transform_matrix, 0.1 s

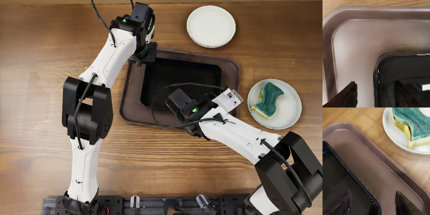R 301 -160 97, 51 -56 -65, -79 -60 -11, 44. L 476 79 76, 19 -14 -97, -17 -98 11, 36. Camera 29 29 904, 31 0 -95, -1 -100 0
right matrix: 0.334 -0.792 0.511 0.301 -0.573 -0.601 -0.558 -0.160 0.749 -0.106 -0.654 0.097; gripper: 0.044
left matrix: 0.967 -0.175 0.187 0.476 -0.150 -0.979 -0.138 0.079 0.207 0.106 -0.973 0.076; gripper: 0.036

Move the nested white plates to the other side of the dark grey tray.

right matrix: 0.412 -0.723 0.555 0.307 -0.585 -0.676 -0.447 -0.142 0.698 -0.140 -0.702 0.120
left matrix: 0.948 -0.177 0.266 0.467 -0.137 -0.977 -0.163 0.091 0.288 0.118 -0.950 0.131
